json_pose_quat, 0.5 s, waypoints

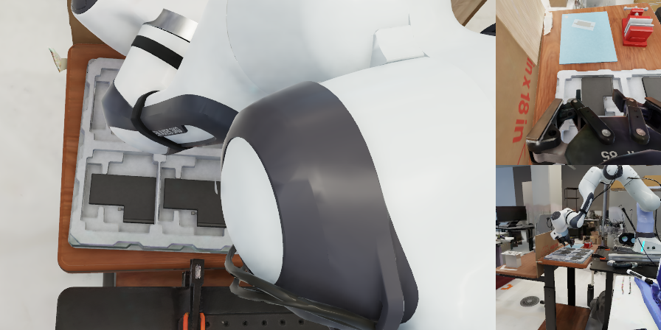R 579 3 49, -1 -67 -74, -100 7 -5, 57. Camera 148 200 851, 38 -19 -91, -9 -98 16
{"arm": {"position": [0.579, 0.003, 0.049], "rotation": [0.249, 0.628, -0.688, 0.263], "gripper": 0.057}}

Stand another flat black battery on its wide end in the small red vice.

{"arm": {"position": [0.582, 0.003, 0.017], "rotation": [0.265, 0.631, -0.689, 0.240]}}
